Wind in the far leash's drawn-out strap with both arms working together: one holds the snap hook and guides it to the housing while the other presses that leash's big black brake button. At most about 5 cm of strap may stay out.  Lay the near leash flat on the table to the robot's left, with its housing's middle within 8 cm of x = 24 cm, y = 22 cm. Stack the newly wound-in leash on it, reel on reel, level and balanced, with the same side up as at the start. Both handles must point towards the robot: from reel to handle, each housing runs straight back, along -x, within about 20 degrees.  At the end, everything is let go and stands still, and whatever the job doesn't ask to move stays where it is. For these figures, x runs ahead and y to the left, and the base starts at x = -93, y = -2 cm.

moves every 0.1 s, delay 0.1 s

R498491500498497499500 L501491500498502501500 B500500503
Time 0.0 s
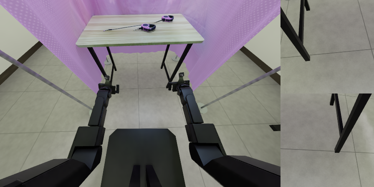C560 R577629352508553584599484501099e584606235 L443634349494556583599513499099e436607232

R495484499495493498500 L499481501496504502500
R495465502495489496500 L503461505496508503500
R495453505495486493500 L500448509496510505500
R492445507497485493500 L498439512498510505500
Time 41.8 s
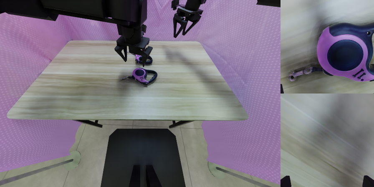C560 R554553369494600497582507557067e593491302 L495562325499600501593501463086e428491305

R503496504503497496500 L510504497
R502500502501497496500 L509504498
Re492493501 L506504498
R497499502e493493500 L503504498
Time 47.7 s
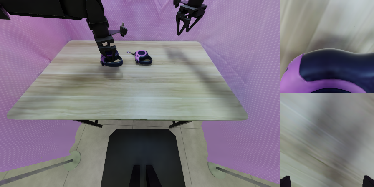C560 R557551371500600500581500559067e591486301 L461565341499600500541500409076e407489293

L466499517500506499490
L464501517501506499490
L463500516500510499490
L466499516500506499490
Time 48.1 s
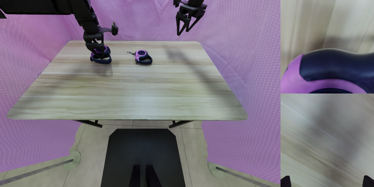C560 R557551371500600500581500559067e591486301 L450565346498600499522500402076e404491292

L465499519501505499490
L465498517501509498490
L468498518501506498490
L469499517501507498490
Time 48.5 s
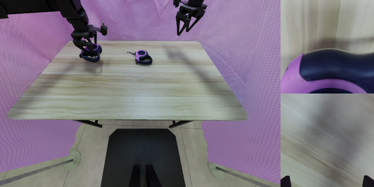C560 R557551371500600500581500559067e591486301 L437565352498600499506499400076e404494292

L467501516501511499490
L482511505501504498490
L500519495501498497490
L505515488500502497490
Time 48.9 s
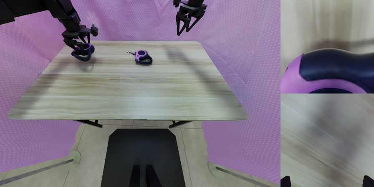C560 R557551371500600500581500559067e591486301 L426567356496600500496500400076e403499294

L500519485
L497522485e489508493
L501517485e490505493
L501509488
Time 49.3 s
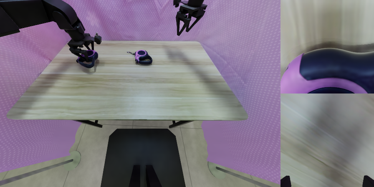C560 R557551371500600500581500559067e591486301 L429575352499600500495500400076e399503292

L500504492
L499505494
L499507495
L499508494
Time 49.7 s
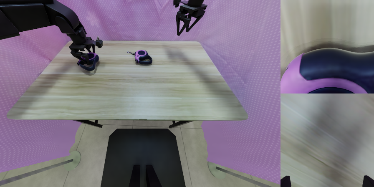C560 R557551371500600500581500559067e591486301 L429577350498600500494500400076e398504291

L499507494
L499504496
L499504497
L499504498
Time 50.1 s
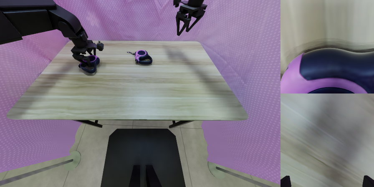C560 R557551371500600500581500559067e591486301 L429580349498600500494500400076e398506291

L499503497
L499500497
L499498498
L499498498
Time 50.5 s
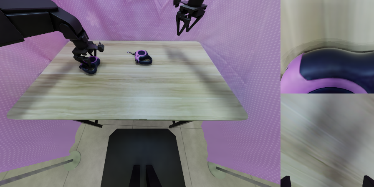C560 R557551371500600500581500559067e591486301 L430581349498600500494500400076e397506291

L498498498
L498498498
L498499499
hold
hold
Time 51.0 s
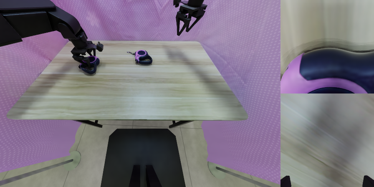C560 R557551371500600500581500559067e591486301 L429581349499600500494500400076e397506290

hold
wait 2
L500500500500500500514
L500500500500500500512
L500500500500500500511
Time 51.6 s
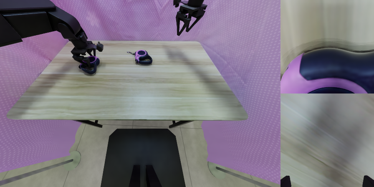C560 R557551371500600500581500559067e591486301 L429581349499600500494500400080e396507290

hold
hold
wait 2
L500494500
L500488500
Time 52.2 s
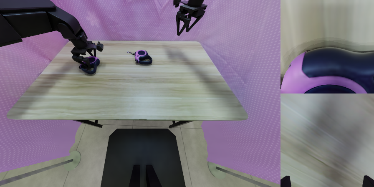C560 R557551371500600500581500559067e591486301 L429581349499600501494501400086e396507290

L499475501
L498463503
L502455506502499501500
L507455506
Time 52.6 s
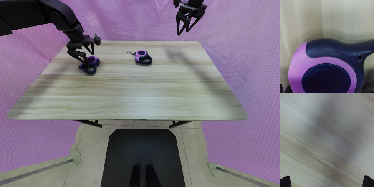C560 R557551371500600500581500559067e591486301 L430571348501600499495499400086e397501289

L519471510502497503500
L534486513502496502500
L540496509499498501500
L538498508499498502500
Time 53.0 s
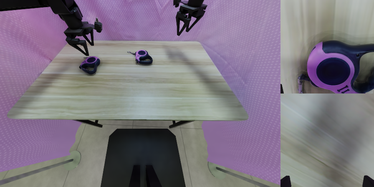C560 R557551371500600500581500559067e591486301 L438562351501600500503500400086e402493291

L537496510501498502500
L540495510501498501500
L527495506
L526496507501499502500
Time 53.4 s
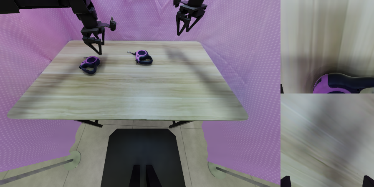C560 R557551371500600500581500559067e591486301 L450563354501600499508499400086e410492296

L531497509501496501500
L541497510501497501500
L528497507
L525498508501498501500
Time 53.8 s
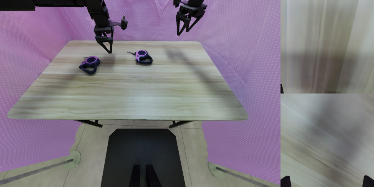C560 R557551371500600500581500559067e591486301 L461563356501600499513499401086e417491300

L530498512501495501500
L539499512501496501500
L529501507
L525503507499498501500
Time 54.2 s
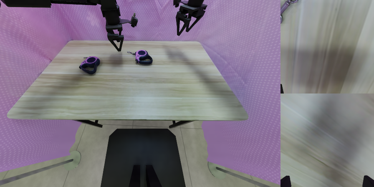C560 R557551371500600500581500559067e591486301 L474562359500600500518500402086e427490304

L530502510500495500500
L540501512501495500500
L530500506
L527500508500498500500
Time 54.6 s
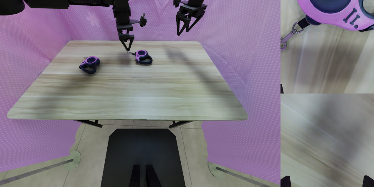C560 R557551371500600500581500559067e591486301 L484563362500600500524499403086e436491307

L527500510500495500500
L531501510501496500500
L530500506e530499504
L520500505500498500500e523498502
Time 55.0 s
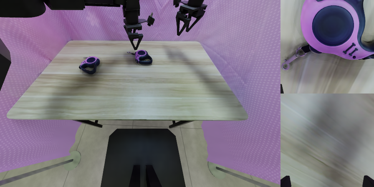C560 R557551371500600500581500559067e591486301 L494563364501600499528499404086e444493309

L512499507502497502500
L512497506
L512497505
L513498505501499501500
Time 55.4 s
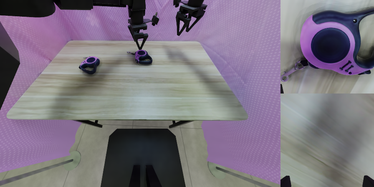C560 R557551371500600500581500559067e591486301 L498563365501600499531499405086e449493310

L512499504
L511500503
L511501503500499500500
L510501502
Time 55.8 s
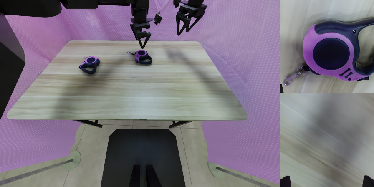C560 R557551371500600500581500559067e591486301 L501563367501600500532500405086e452493310

L507501502
L505500501
L505500501
L505501500
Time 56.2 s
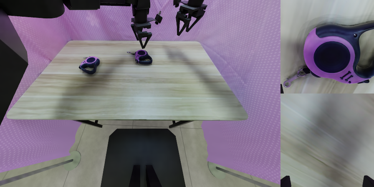C560 R557551371500600500581500559067e591486301 L502563367501600500533500405086e454493310

L506501500
L504501500
hold
hold
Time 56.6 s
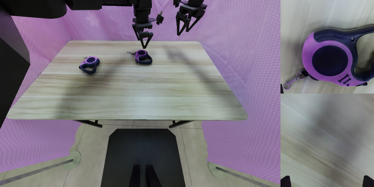C560 R557551371500600500581500559067e591486301 L503563367501600500532500405086e455493310

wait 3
L500507499
L499513499500499501500
L498522498
L497527497
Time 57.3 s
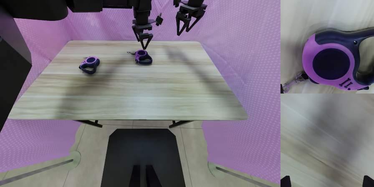C560 R557551371500600500581500559067e591486301 L503565367501600500534500406086e455495311

L498519496
L499516496
L500514498
L499513497
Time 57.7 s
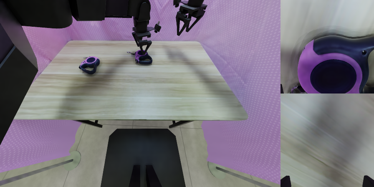C560 R557551371500600500581500559067e591486301 L503572367501600500534500406086e455498312

L499513497
L500510499e497509502
L500510498e497510502
L503510497
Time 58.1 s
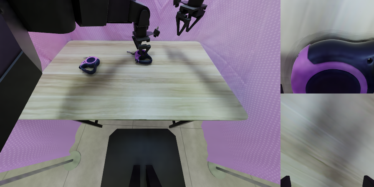C560 R557551371500600500581500559067e591486301 L502577367499600500534500406086e455501312

L500504500
L500503501
L500505501
L499507500
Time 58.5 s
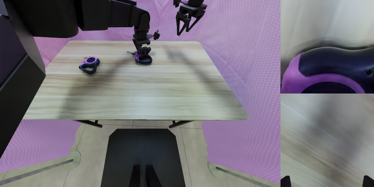C560 R557551371500600500581500559067e591486301 L503580366500600499533500406086e455503313

L500504500
hold
hold
hold
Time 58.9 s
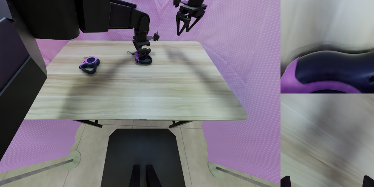C560 R557551371500600500581500559067e591486301 L503582366500600499534499406086e455504313

L500500501501500500460
L500500501501500500460
L500499499500500500460
L500499499500500500460
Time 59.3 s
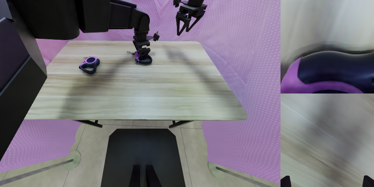C560 R557551371500600500581500559067e591486301 L502582367500600500534500406076e455504313

L500499500500500500460
L500489500
L500479500500501500490
L500462500
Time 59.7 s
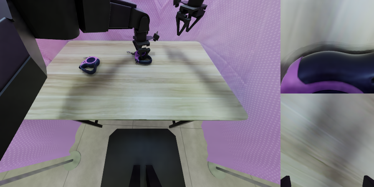C560 R557551371500600500581500559067e591486301 L502581366499600499534499406076e455503313

L501446503502502499490
L493448503503504498490
L481460502502503498490
L465479498500503499490
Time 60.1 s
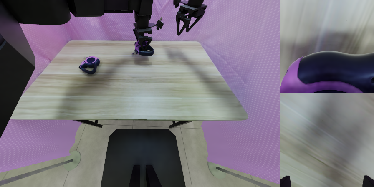C560 R557551371500600500581500559067e591486301 L502566366499600500529500404076e453496311

L460488499501504499490
L462492498501504500490e471488492
L463492497501503500490e473488491
L460492497501504501490
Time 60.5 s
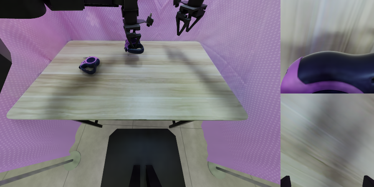C560 R557551371500600500581500559067e591486301 L491563365500600499524499403076e443493309

L457494497501504500490
L456495498501503500490
L458493496501503500490
L459492497501503500490
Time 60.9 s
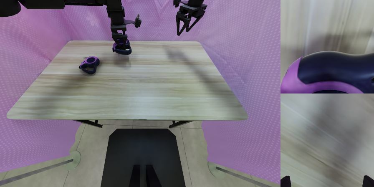C560 R557551371500600500581500559067e591486301 L474563363500600499516499401076e431492306

L459493497501504500490
L459494498501503500490
L459493497501502499490
L458493499502502500490
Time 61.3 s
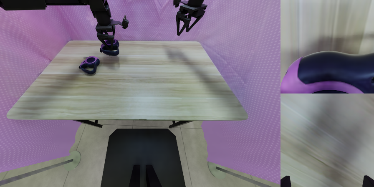C560 R557551371500600500581500559067e591486301 L460563360499600499508499400076e422492302

L458492499502502499490
L460492499501502499490
L460491500502502499490
L463493501502501499490
